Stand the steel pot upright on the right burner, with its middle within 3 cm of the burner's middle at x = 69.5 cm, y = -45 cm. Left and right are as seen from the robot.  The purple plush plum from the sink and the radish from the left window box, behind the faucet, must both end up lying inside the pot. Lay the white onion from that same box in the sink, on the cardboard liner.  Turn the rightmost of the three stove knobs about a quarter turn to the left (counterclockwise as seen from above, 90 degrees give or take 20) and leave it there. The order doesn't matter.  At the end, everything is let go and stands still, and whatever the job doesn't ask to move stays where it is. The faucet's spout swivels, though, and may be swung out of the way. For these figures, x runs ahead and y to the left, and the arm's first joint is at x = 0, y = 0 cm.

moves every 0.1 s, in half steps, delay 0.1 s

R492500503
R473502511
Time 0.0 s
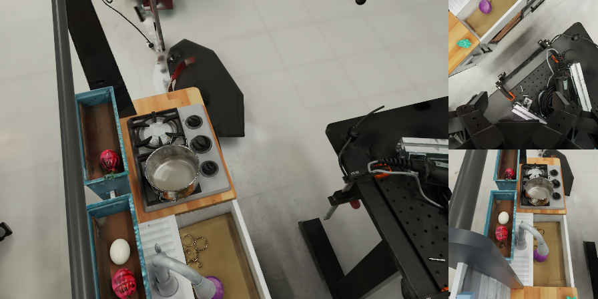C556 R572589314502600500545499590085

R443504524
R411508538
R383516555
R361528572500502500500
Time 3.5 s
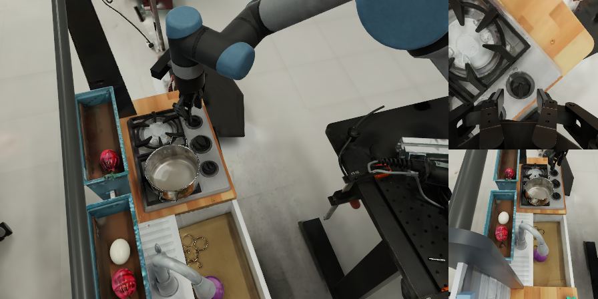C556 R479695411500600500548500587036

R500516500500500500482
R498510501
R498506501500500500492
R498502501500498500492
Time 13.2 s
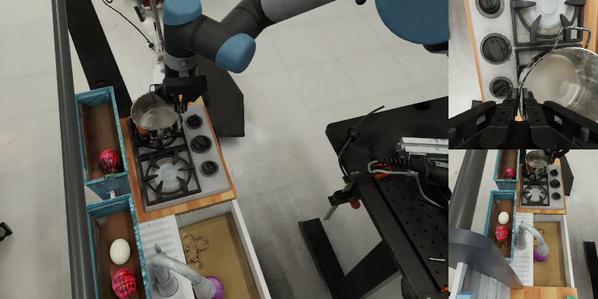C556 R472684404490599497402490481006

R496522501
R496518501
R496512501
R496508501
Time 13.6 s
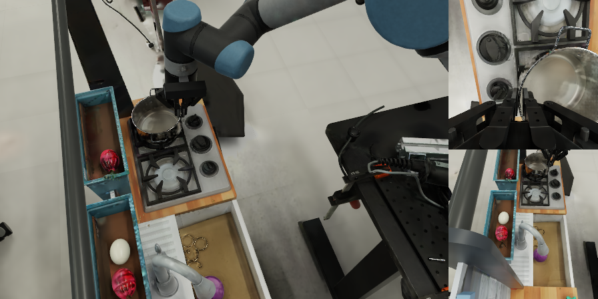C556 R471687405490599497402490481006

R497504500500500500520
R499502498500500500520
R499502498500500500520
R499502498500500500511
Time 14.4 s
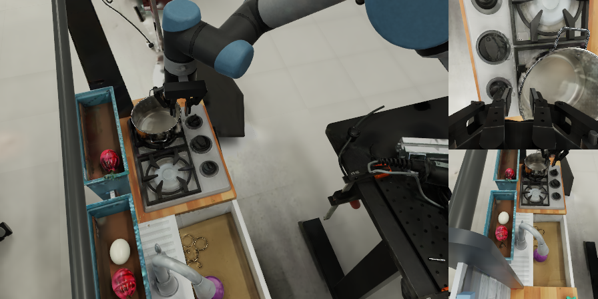C556 R471683405490599497402490481026

R518422491501492502540
R527414482502484503540
R541412468506474505540
R545416463508470507538
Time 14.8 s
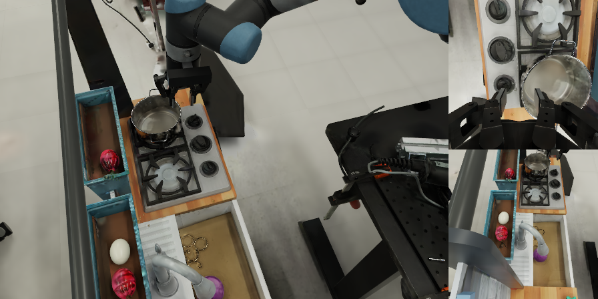C556 R477669401488599498405488471056

R542430463508472507526
R530442470506478505514
R515468483504488502500
R507484492
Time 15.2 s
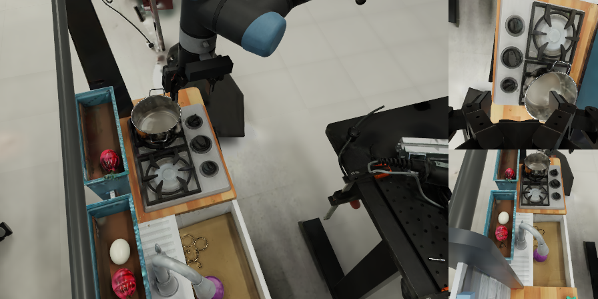C556 R482661397486599500410487459076

R500494497
R500494497
R500494497
R502496499
hold
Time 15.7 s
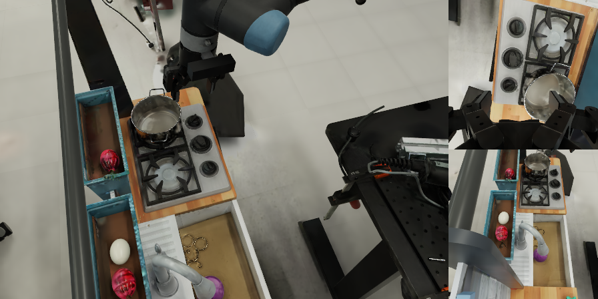C556 R482661396486599500410487459076

R488498481501494502500
R454498427505478504500
R414496349512454506500
R383494270517432509500
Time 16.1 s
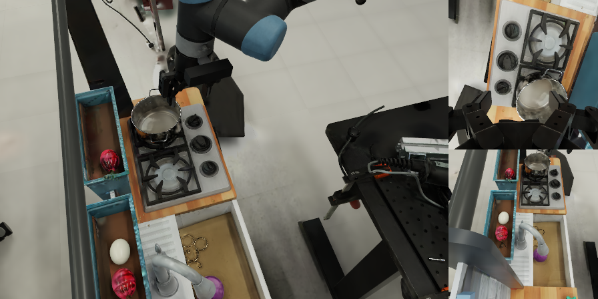C556 R475660385484599501416487448076

R378494210521418514500
R421496299513444510500
R437496284513444510500
R448494255514438512500
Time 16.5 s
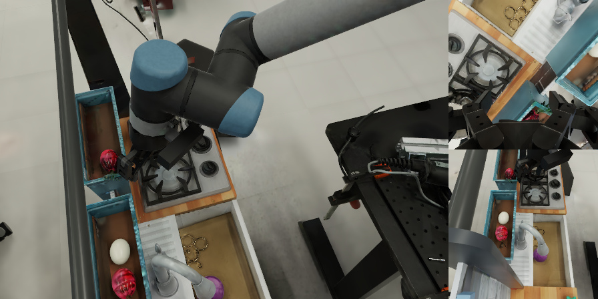C556 R459659345477597503443489419076

R456496282513446510500
R477498306510454510500
R488498330510460510500
R491498325510458510500
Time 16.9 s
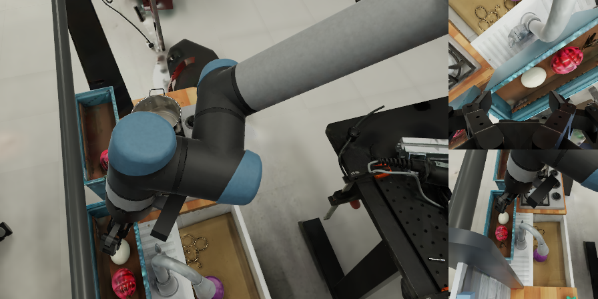C556 R453657299468595501479494402076

R497500421505480504500
R497502480
R497504500
R497504500
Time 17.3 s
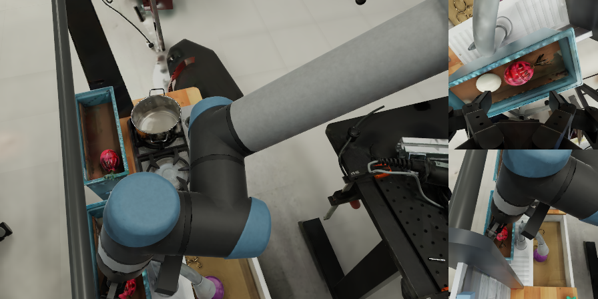C556 R453657293467594501485495401076

R498504501
R498504501
hold
hold
hold
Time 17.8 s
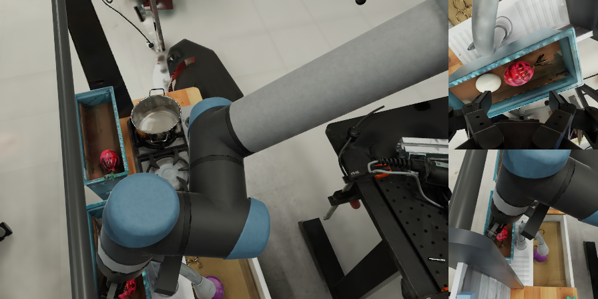C556 R453658293467595501485495401076

hold
R498510501498504501500
R498520501500506503500
R500528500
R503530500
R503532500500502497500
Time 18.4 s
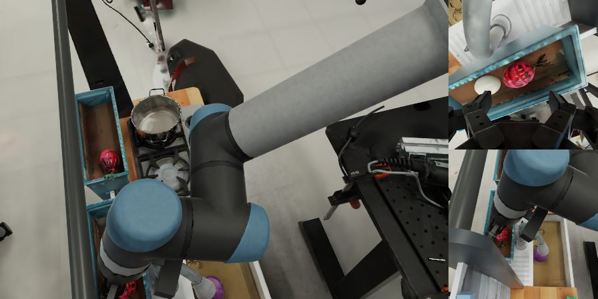C556 R452661293466594501482495402076

R504532499
R504532499503502488500
R504530499504500482500
R504530499508502471500
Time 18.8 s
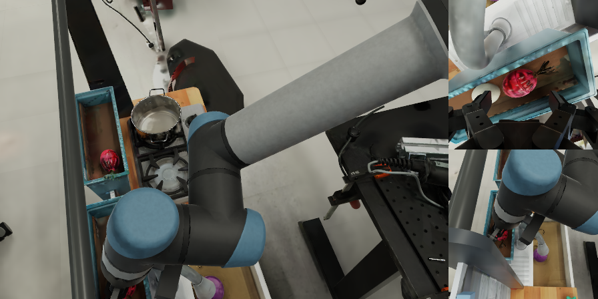C556 R452667293474596503481498402076

R506530498508502468500
R503524498510502467500
R504522499508500471500
R503514498507500480500
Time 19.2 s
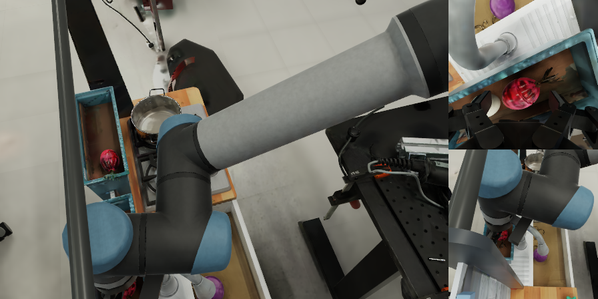C556 R453671293491599508480506402076

R503510498505500486500
R503504498502500493460
R502502499500500497460
R502502499500500500460
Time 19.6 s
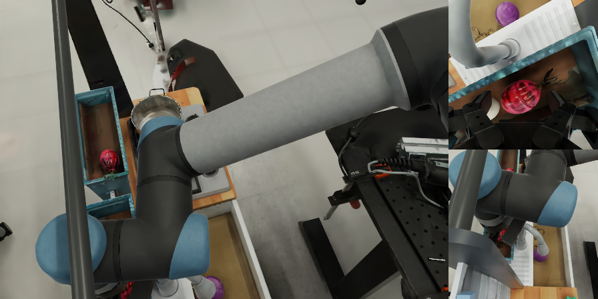C556 R453672293497599510481509402061

R502502499500500500460
R504502499502500499460
R504502499502500499460
R502500499500500503460
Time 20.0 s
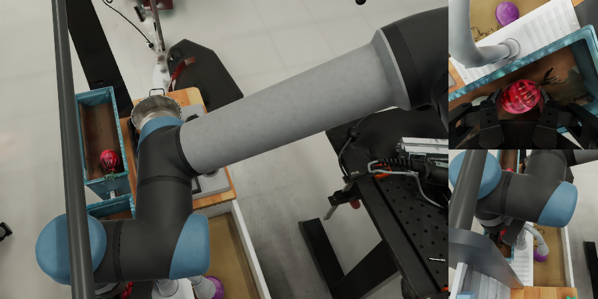C556 R453672293496599510481510402047

R502496499496500508490
R502492499494500515490
R500486500493500520490
R497478500494498528490
